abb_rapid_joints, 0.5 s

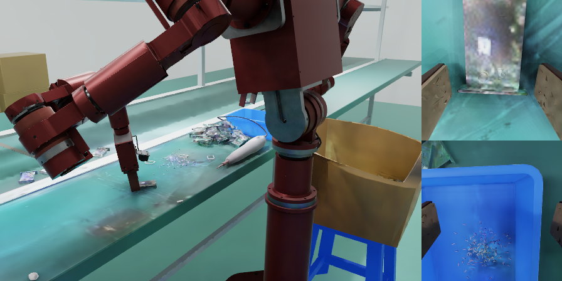R joints 129 -66 -82 -115 29 131 7, 322 -407 106, 21 2 -98, -1 -100 -3, 74. L joints 31 54 -12 -117 -58 84 53, 273 275 19, -5 -16 -99, -76 64 -7, 54. Camera -444 939 440, 55 -78 -31, -82 -58 0
T_ROB_R: MoveAbsJ [129.0,-66.5,-82.5,-115.3,29.4,131.4,6.7], vmax, fine, tool0;
T_ROB_R: g_MoveTo 74.0;
T_ROB_L: MoveAbsJ [31.1,54.5,-11.8,-117.1,-58.2,84.0,53.1], vmax, fine, tool0;
T_ROB_L: g_MoveTo 54.3;

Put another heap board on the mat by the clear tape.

T_ROB_R: g_MoveTo 73.8;
T_ROB_L: MoveAbsJ [30.2,55.1,-13.6,-118.8,-59.7,86.7,52.0], vmax, fine, tool0;
T_ROB_L: g_MoveTo 60.3;
